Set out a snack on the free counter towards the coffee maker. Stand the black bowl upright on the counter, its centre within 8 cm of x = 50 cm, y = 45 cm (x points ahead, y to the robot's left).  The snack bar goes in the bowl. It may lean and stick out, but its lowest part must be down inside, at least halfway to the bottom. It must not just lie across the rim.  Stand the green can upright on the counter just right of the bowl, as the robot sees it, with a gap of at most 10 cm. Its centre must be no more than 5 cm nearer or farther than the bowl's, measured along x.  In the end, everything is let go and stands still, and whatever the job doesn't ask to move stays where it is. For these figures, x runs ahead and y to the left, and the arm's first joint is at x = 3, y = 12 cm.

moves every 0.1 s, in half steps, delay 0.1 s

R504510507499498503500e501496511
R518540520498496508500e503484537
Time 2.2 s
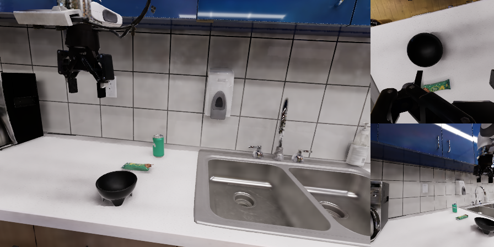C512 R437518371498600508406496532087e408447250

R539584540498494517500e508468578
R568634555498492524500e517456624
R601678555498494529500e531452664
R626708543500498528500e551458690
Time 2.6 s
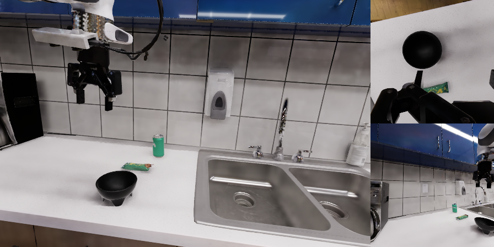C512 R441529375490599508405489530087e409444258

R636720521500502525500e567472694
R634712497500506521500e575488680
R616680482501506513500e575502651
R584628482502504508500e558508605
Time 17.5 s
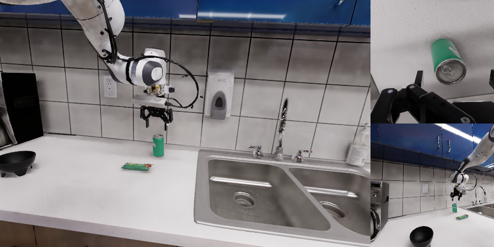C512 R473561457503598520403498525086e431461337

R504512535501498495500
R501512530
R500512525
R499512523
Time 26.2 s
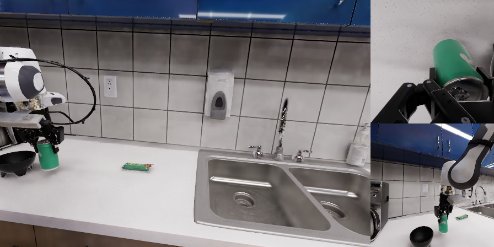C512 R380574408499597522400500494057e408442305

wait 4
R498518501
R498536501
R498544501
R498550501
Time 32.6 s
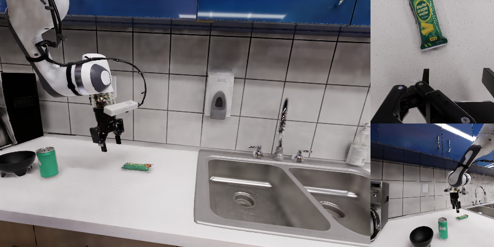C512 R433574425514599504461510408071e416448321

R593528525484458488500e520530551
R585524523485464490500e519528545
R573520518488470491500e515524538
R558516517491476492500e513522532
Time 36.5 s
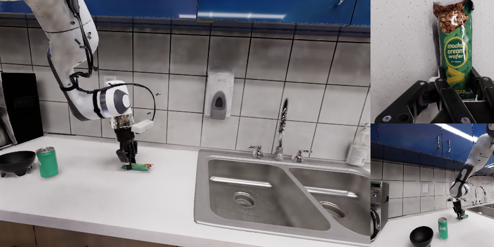C512 R450595428520598495481499402033e421460338

R499500503502500499467
R500492500
R500466500
R500444500
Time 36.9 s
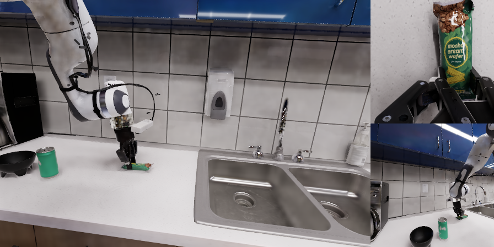C512 R450595428521598496481500402033e420460338

R501402497
R501366493
R498380485
R495410480
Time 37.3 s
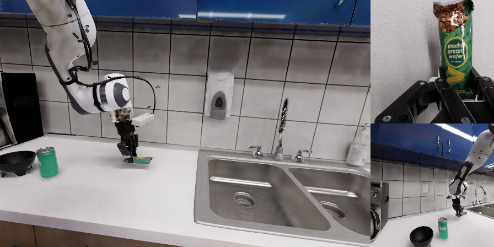C512 R450586431521598498481502402033e420457335

R495448475
R494474473495498503490
R494486473493498504490
R494486478495498503490
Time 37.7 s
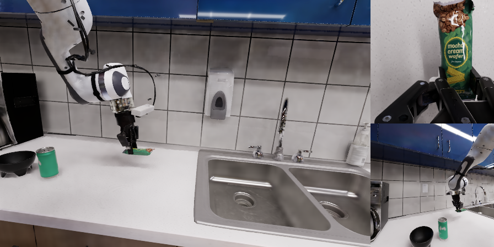C512 R451579431522598497480502402033e419454331

R494484485
R495486491
R495492496
R496498498
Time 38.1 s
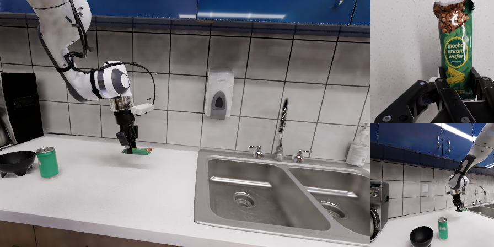C512 R450577428521598496481500402033e419453330

hold
R499504503
R500504504
R500502504
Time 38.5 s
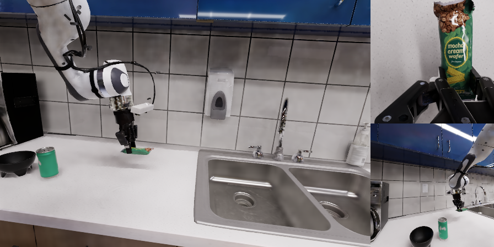C512 R450577428521598496481500402033e419453329

R500502504
R500502504
R500502504
R500502504
R500502504
R493502508e499502503
R473500518505504501490e495502503
R443496533512510505490e488502502
R406492549519518505490e480500502
R369486561526526508490e470498501
R335480566530534513490e464498497
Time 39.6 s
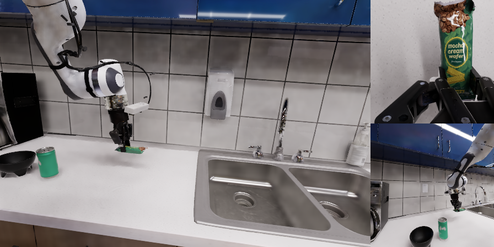C512 R441576431518598500477504403033e417453329

R307474566533538518490e459496493
R290468560535542521490e457494490
R275462550534546527490e455492486
R266456534532548532490e455492482
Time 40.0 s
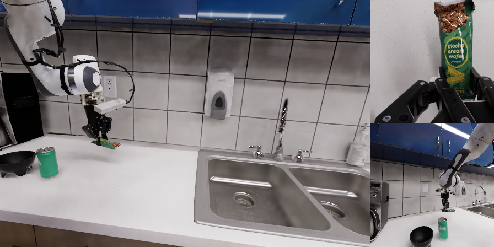C512 R410574441509599513461515409033e411453329

R263452520530550536490e456490479
R267448504525550539490e457490476
R276448487519548542490e460490474
R291448476515546542490e464490472
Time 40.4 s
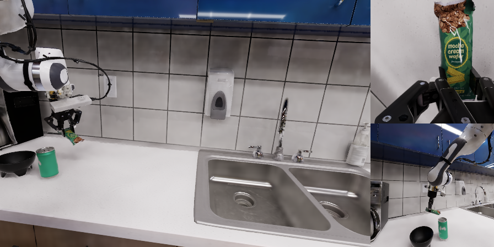C512 R372567445495596526439518423033e404452327

R313452466511544540490e468490472
R339456463509538536490e473490474
R368462462504534532490e479490475
R402470466503528526490e485492478
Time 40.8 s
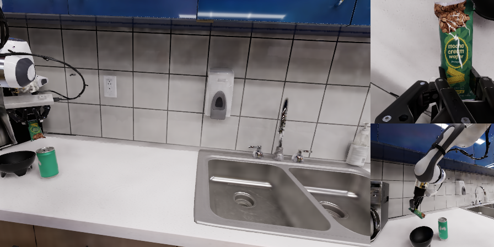C512 R340560441482593533423507437033e398452324

R442478475502520520490e493492483
R476486486501514511490e499492487
R498492492501510506490
R507494496502508503490
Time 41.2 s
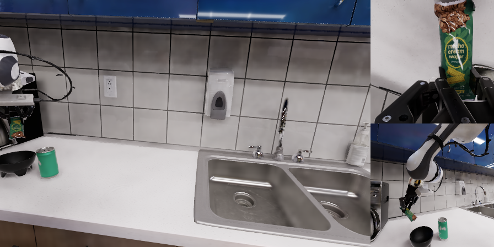C512 R329557437476591535418500443033e396451323

R509496495502506503490
R508496493501506502490
R508496493501506502490
R509496495
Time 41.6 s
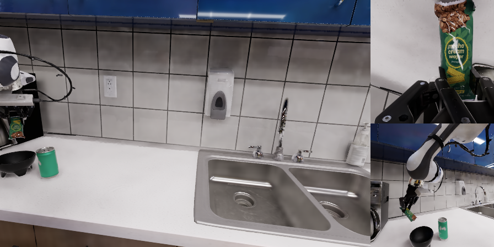C512 R329557437476590535417500444033e396451323

R507496496
R506498499
hold
hold
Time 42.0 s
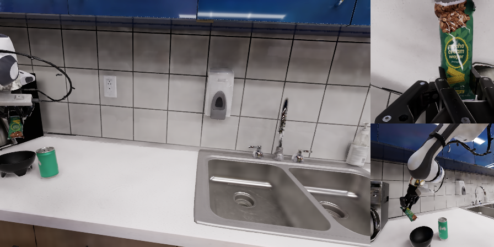C512 R330557436476590536416499446033e397450322

hold
hold
hold
hold
hold
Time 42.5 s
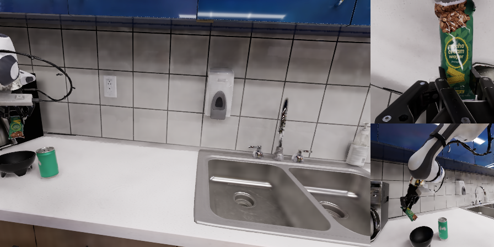C512 R330557436476590536416500446033e397450321

hold
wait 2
R506524487
R516546472
R526568460
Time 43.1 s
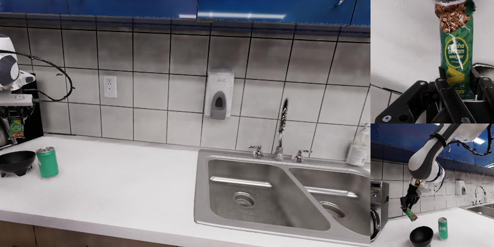C512 R331558436476590536416500446033e397450321

R531578450
R531574453
R531572453
R531574453
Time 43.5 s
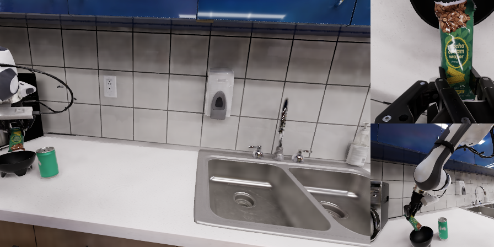C512 R335568429477590536416500446033e397450322

R522558462
R515544470
R510532481
R505520488
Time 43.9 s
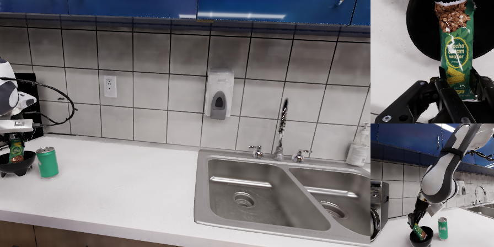C512 R339577423477590536415500447033e397451322

R503516494
R501512497
R499510498
R498508501501496502525
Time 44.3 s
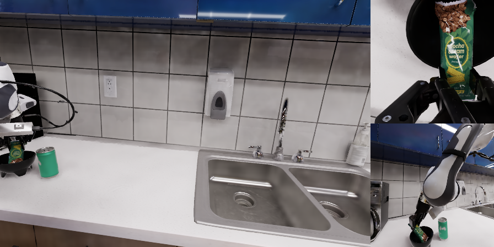C512 R340578422477590536415500447033e397451323

R498506501501496502525
R498506501500496500525
R498506501500496500518
R498504501500496500510
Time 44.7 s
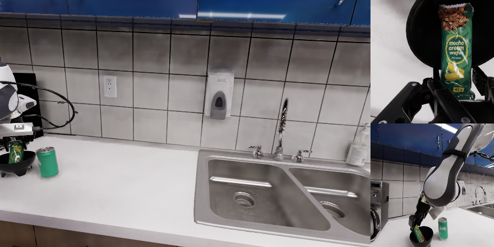C512 R340578422477590537415500447052e397451323

R498502501
R503484494
R509468488
R515436478
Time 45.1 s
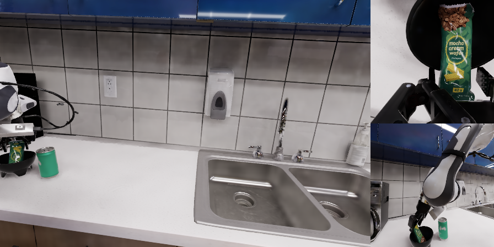C512 R340579422476590536416500445058e398451322

R524408466
R530376455
R534356446
R530386451
